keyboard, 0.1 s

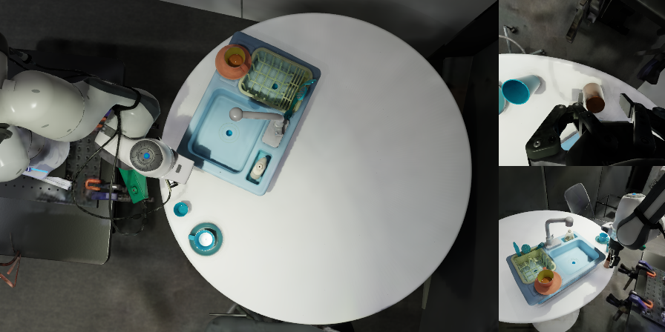R -227 1471 113, -1 100 2, -38 -3 92, 60. Camera 1516, 0 100 7, 100 0 0

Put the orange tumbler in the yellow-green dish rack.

> d1
